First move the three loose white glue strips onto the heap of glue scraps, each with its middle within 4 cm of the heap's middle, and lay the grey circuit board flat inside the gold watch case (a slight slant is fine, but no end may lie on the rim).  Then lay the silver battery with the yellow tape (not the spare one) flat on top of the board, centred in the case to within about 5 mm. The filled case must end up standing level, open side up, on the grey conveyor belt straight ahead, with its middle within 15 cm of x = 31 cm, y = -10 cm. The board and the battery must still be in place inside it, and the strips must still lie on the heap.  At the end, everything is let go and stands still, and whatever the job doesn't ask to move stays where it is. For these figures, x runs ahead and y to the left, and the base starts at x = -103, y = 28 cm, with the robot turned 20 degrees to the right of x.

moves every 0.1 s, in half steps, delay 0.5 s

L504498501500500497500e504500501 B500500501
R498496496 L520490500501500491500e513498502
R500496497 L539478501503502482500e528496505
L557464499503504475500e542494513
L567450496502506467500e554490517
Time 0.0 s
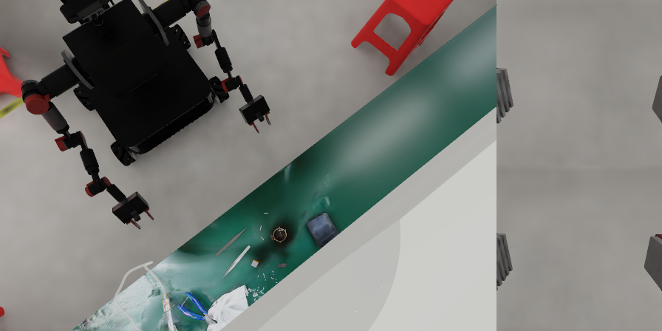C580 R373916246545566440418502442070e297878346 L523929375543566439419499442070e454881482 E500510

R498498496 L572436493503508458500e564484521
L570426489504512454500e572478523
L562416483503518451500e578472524
L549414476505522449500e581464524
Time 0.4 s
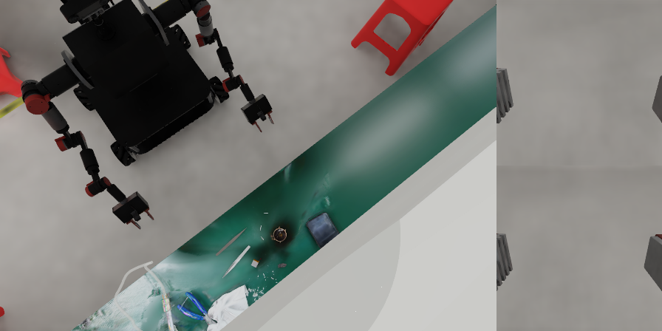C580 R373916246545566440418502442070e297878346 L528926375548563439418507443070e458880484 E500510

L535416471506526450500e582458522
L521424471508530451500e581452524
L508436476509532453500e578446525
L495452479513534455500e575442522
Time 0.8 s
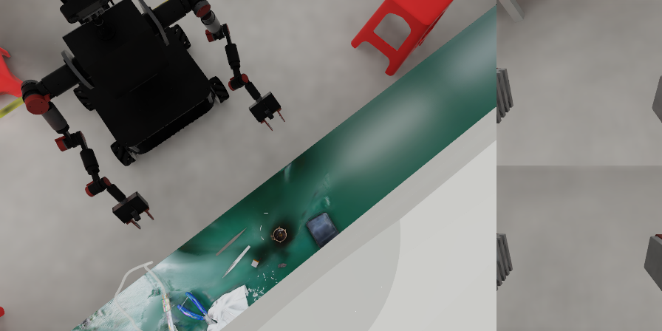C580 R373916246545566440418502442070e297878346 L542911373561547436420534450070e472876488 E500510

L489470485515534459500e569438520
L486486492517532463500e562438517
L486500502521530468500e553440516
L489510509520526472500e544444514
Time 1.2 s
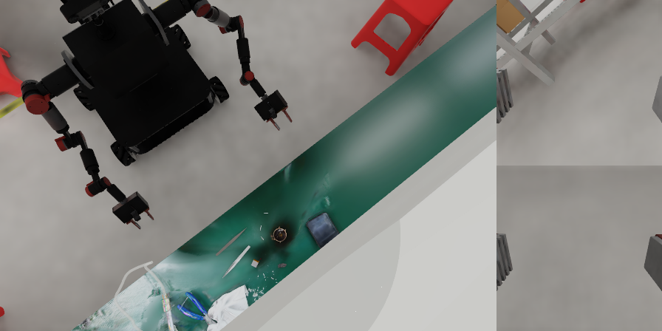C580 R373916246545566440418502442070e297878346 L548894368560528425430563467070e488866494 E500510

L492516514519522477500e536450511
L498516516518518481500e527458510
L502514514514512488500e520470507
L503510510507506493500e510482503
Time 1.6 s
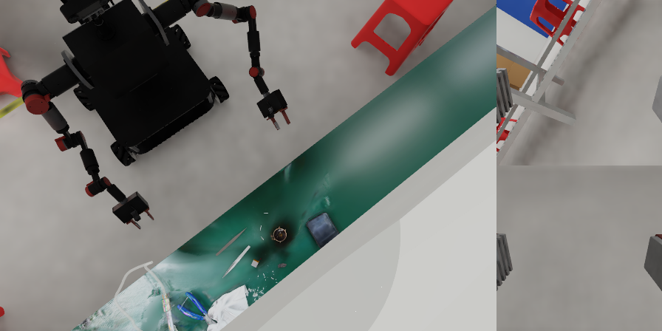C580 R373916246545566440418502442070e297878346 L545888365547521414445583491070e502854498 E500510

L502506504e504494501
L504502501
hold
hold
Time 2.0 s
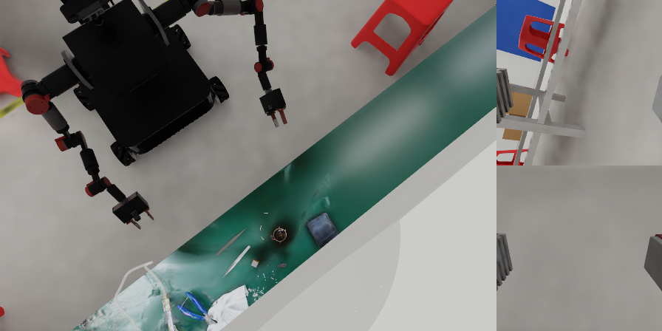C580 R373916246545566440418502442070e297878346 L543891368537526411459591510070e509844500 E500510

hold
hold
hold
hold
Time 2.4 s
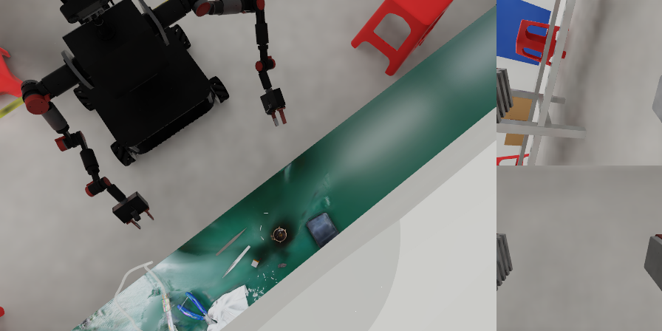C580 R373916246545566440418502442070e297878346 L542892369535527411461591513070e510842501 E500510

Le481522509
Le461544514
L496504502e452554512
Le449556510
L500504503e442560505
L501506506e433564501
L503504507e428566497
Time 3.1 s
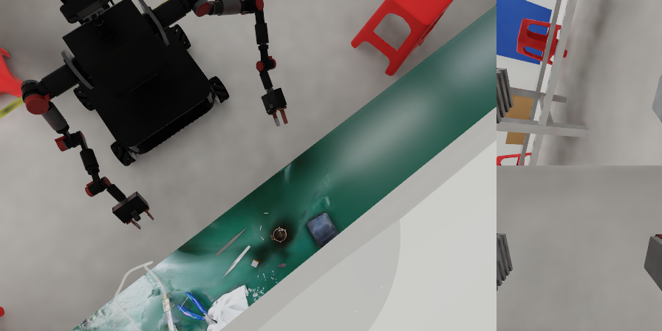C580 R373916246545566440418502442070e297878346 L544892369536527411461591513070e508845501 E500510

L501504508e424564492
L501500506e417568485
L502500504e407574475
L503504507e409568469
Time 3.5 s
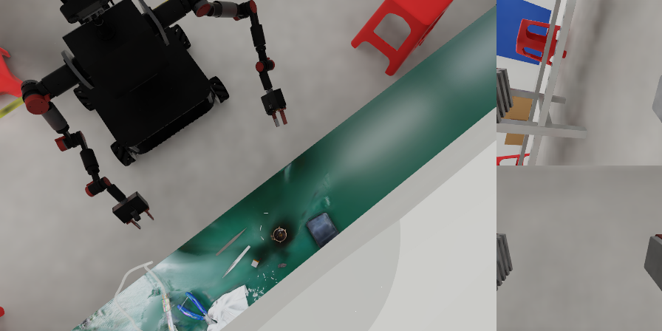C580 R373916246545566440418502442070e297878346 L543892368536527411461591513070e501854502 E500510

L501506508
L503506510
L504506508
L504504505
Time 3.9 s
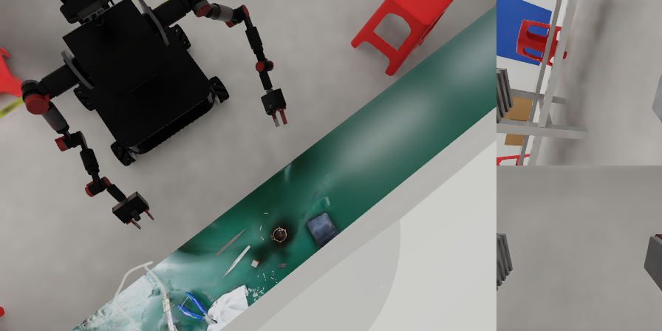C580 R373916246545566440418502442070e297878346 L543892368535527410461591512070e492862501 E500510

L502504504
hold
hold
hold
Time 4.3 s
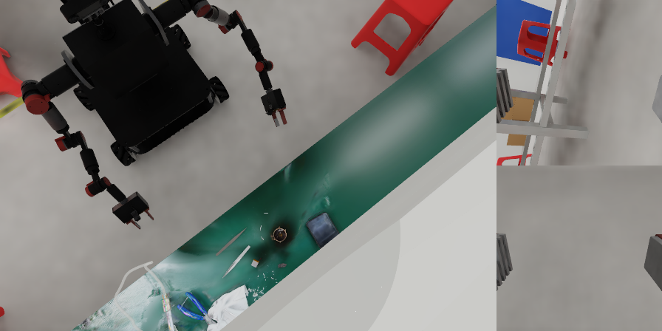C580 R373916246545566440418502442070e297878346 L543892368536527411462592513070e484867499 E500510

hold
hold
hold
Le523484512
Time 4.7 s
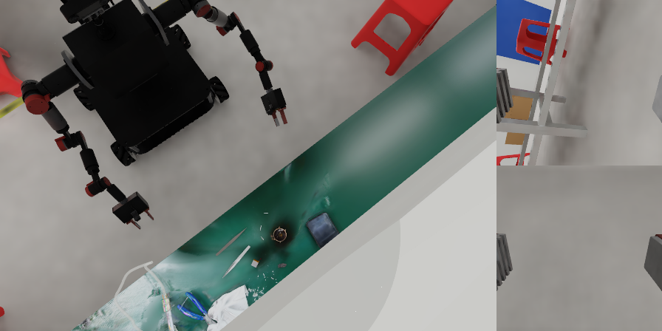C580 R373916246545566440418502442070e297878346 L543892369536527411461591512070e482869498 E500510

Le546468521
Le555460523
Le558454519
Le563448518
Le582430520
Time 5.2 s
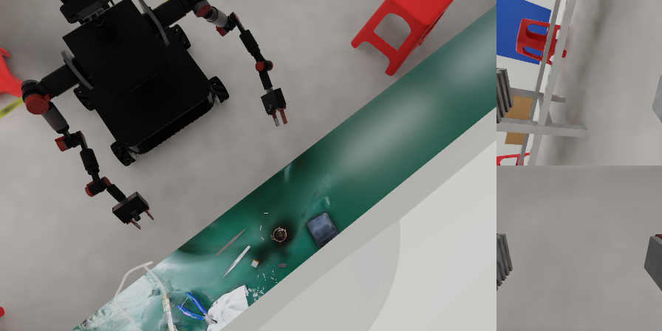C580 R373916246545566440418502442070e297878346 L543892369536527411461591513070e482869498 E500510

Le605408519
Le622390516
L510500510e578420502
L507502507e562432493
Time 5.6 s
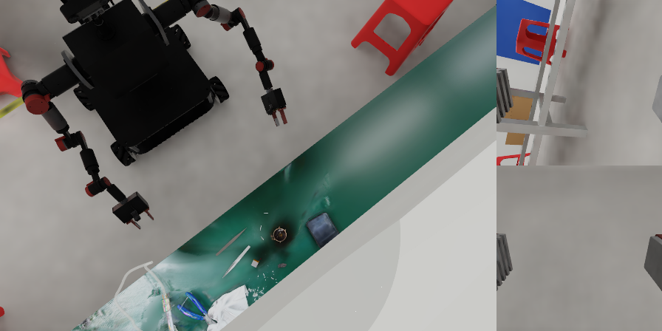C580 R373916246545566440418502442070e297878346 L543892369536528411462591513070e490863501 E500510

L519498511e570420489
L521498515
L517500517
L511502513
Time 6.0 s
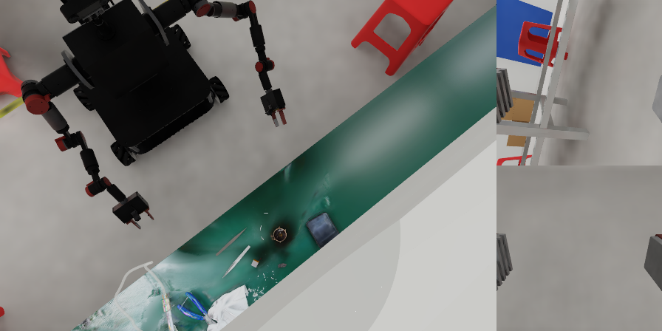C580 R373916246545566440418502442070e297878346 L541892367535527410462592513070e502853502 E500510

L507502507
L504504505
L499504504
hold
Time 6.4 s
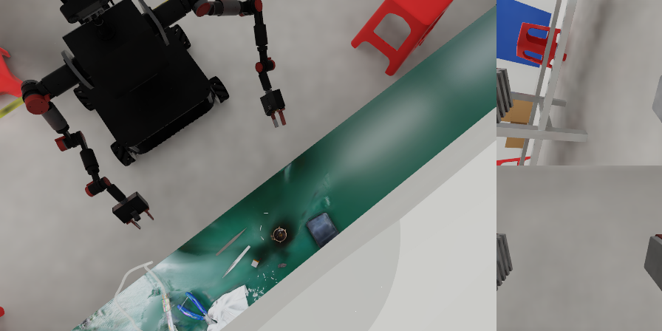C580 R373916246545566440418502442070e296878346 L542892367535527410462591513070e508845500 E500510

hold
hold
hold
hold
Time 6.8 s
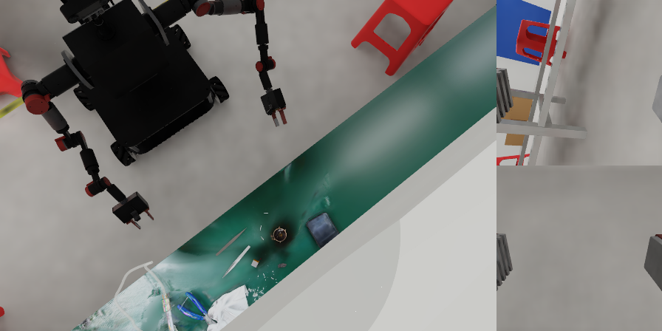C580 R373916246545566440418502442070e297878346 L543892368535527411461591513070e510843500 E500510

Le500500500
L500500503e499502502
L499500504e498502503
Le499502502
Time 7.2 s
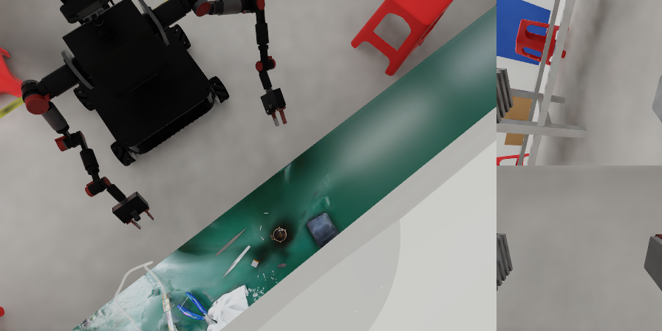C580 R373916246545566440418502442070e297878346 L543892369535528411461591513070e511842500 E500510

hold
hold
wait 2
Le480524508
Le462546512
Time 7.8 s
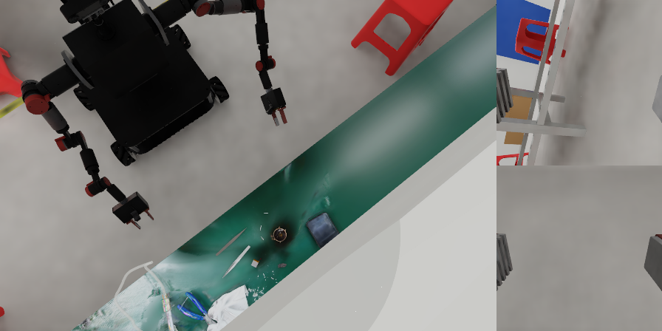C580 R373916246545566440418502442070e297878346 L543892369536528411461591513070e510843501 E500510

L497506500e453554511
Le448556507
Le439560506
L501504506e432564503
L503504507
L504504508
L504502508
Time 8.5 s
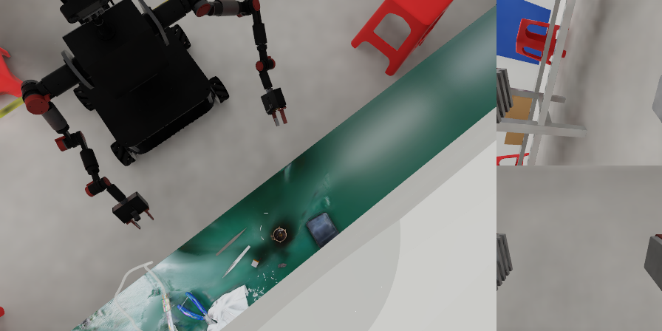C580 R373916246545566440418502442070e297878346 L543892369536527411461591512070e504849502 E500510

L504502505
hold
hold
hold
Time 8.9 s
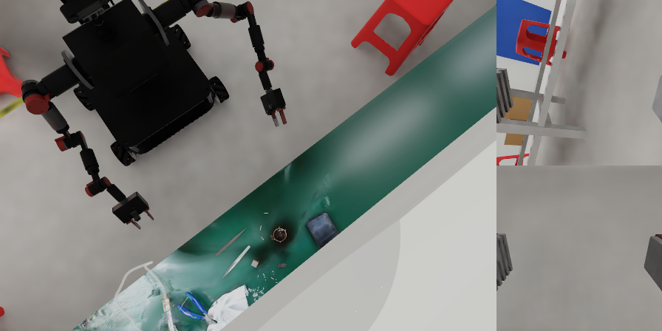C580 R373916246545566440418502442070e296878346 L543892368535527411461591512070e498856503 E500510

hold
hold
hold
hold
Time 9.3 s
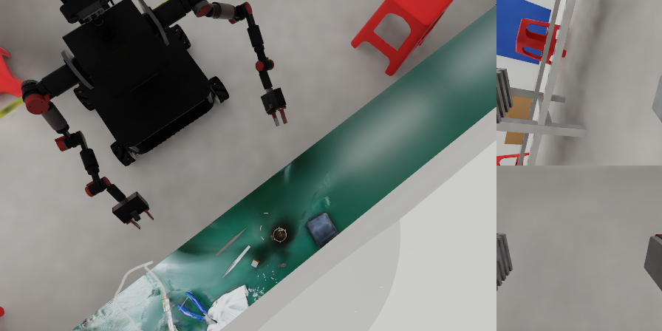C580 R373916246545566440418502442070e296878346 L543892369536528411461591513070e496857503 E500510

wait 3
L496498495e510492500
L493494490498502499500e534470497
L491494491e557446496
L495498504e567430496
L503504517502496501500e558430498
L507504517e537452497
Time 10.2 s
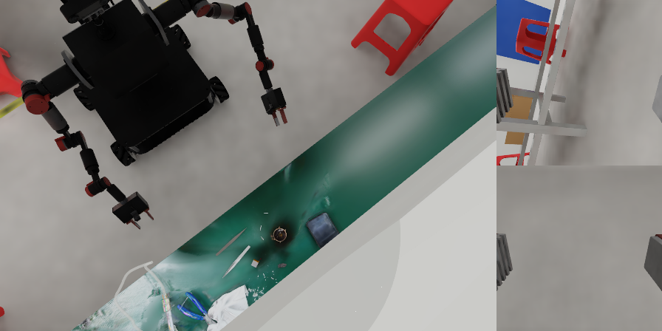C580 R373916246545566440418502442070e296878346 L543893369536528411461591513070e497857503 E500510

L506500509e516480499
L503498502
hold
hold
